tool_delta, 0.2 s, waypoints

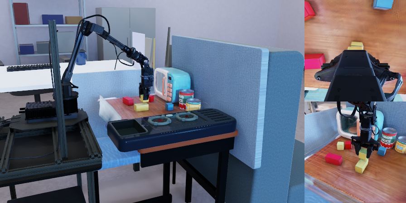R -33 360 1256, 0 100 1, 46 1 -89, 29. Camera 421, 0 29 96, 100 0 0

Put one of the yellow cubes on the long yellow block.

R500502507498500499471
